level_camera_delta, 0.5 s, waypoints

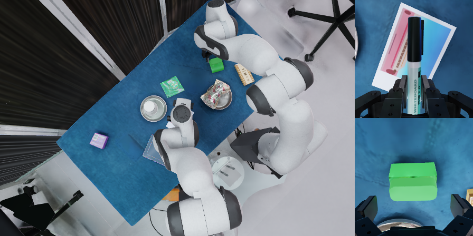R 194 1431 447, 12 90 -43, 96 -1 27, 85. L 10 1425 124, -1 100 -1, 99 1 -16, 15. Camera 1496, 0 99 10, 100 0 0

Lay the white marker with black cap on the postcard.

R500500501501500500501 L498514512500500499485
